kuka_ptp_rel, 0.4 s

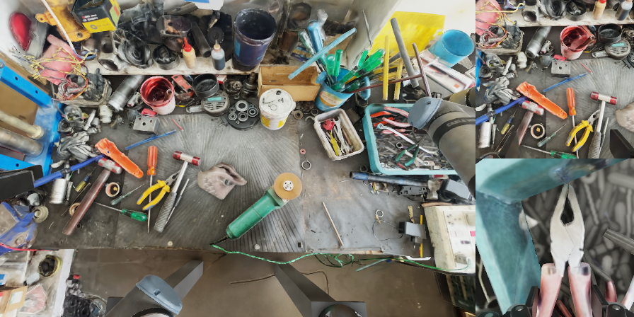R joints -107 -127 -88 -45 98 85, 659 -610 48, 20 8 -98, -96 21 -18, 53. L joints -44 -53 -111 -86 69 42, 376 362 428, 49 -1 -87, 0 -100 1, 88. Camera 294 -10 795, 28 1 -96, 2 -100 -1

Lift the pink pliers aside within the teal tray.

R: PTP_REL {A1 -0.03, A2 -0.03, A3 0.02, A4 0.06, A5 0.06, A6 0.03}
R: GRIP(66.8)
